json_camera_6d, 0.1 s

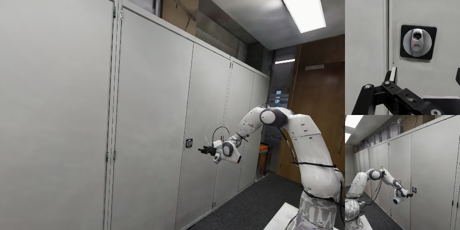R 264 307 1230, -71 -9 70, 71 -6 71, 87. Camera 835, 9 -99 -9
{"arm": {"position": [0.264, 0.307, 1.230], "rotation": [0.022, -0.995, -0.101, 0.705, -0.056, 0.707], "gripper": 0.087}}

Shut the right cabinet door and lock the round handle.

{"arm": {"position": [0.267, 0.305, 1.224], "rotation": [0.006, -0.993, -0.120, 0.692, -0.082, 0.717], "gripper": 0.087}}
